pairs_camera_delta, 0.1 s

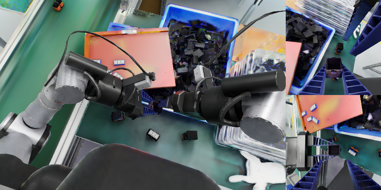R 77 38 582, -53 0 85, 81 29 51, 61. L 40 42 635, 81 29 51, 6 82 -56, 33. Camera 835, 0 -32 -95

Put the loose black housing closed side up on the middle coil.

R: grip=+1 | L: position x=+1 y=-1 z=-1 rotation rx=-20.9 ry=-7.3 rz=-13.3 grip=-12
